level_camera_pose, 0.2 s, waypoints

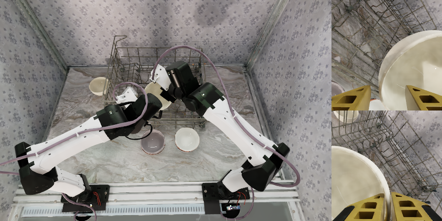R -2 572 461, -38 59 71, 58 -45 68, 6. L -69 615 391, 17 63 76, 66 -64 38, 34. Camera 902, -1 86 51, 100 1 0
R500643365462559571558455568006 L483654348517563576566436538034

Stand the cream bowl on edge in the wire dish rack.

R499641366461557572558454567000 L480649340516566573567438542034
